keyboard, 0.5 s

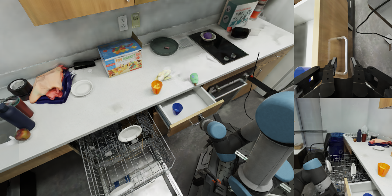R 356 868 448, 11 82 56, 40 48 -78, 29. Camera 810, 0 80 60, 100 0 0

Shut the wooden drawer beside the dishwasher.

> d6 f39 w25 i1
